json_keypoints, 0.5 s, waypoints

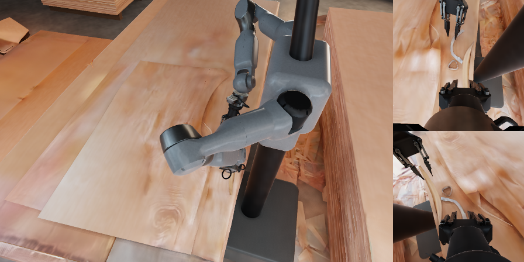R 223 -65 60, 13 37 -92, 93 -37 -1, 39. L 152 125 61, 4 -41 -91, -99 -11 0, 37. Camera 93 829 1106, 20 -63 -75, -95 -30 0
{"right": {"points": [207.0, -109.5, 170.3, 195.6, -54.6, 60.2, 250.0, -76.2, 59.5]}, "left": {"points": [146.5, 174.4, 170.5, 123.4, 121.7, 61.4, 180.1, 128.2, 61.2]}}

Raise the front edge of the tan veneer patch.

{"right": {"points": [250.2, -28.9, 169.9, 221.9, 20.8, 60.3, 281.3, 19.3, 60.5]}, "left": {"points": [157.1, 239.7, 187.8, 141.1, 184.9, 78.7, 195.2, 197.1, 78.7]}}
